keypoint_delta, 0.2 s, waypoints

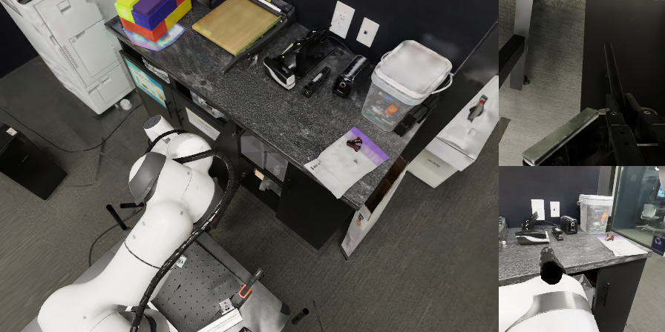R -223 1212 575, 30 94 -15, 38 2 92, 13. Camera 1060, 0 89 46, 100 0 0

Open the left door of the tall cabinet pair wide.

R482497510507501514499499490
